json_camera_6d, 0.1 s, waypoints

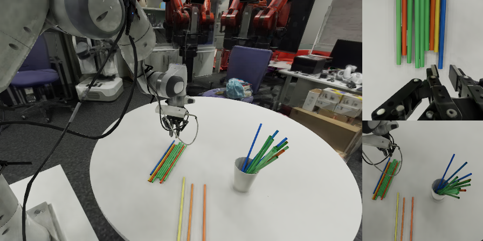R -34 73 890, -6 91 40, -94 -18 29, 24. Camera 545, 2 -87 -49
{"arm": {"position": [-0.034, 0.073, 0.890], "rotation": [-0.336, 0.363, -0.869, -0.940, -0.185, 0.287], "gripper": 0.024}}

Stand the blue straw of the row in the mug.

{"arm": {"position": [-0.037, 0.093, 0.900], "rotation": [-0.343, 0.369, -0.864, -0.938, -0.185, 0.293], "gripper": 0.024}}
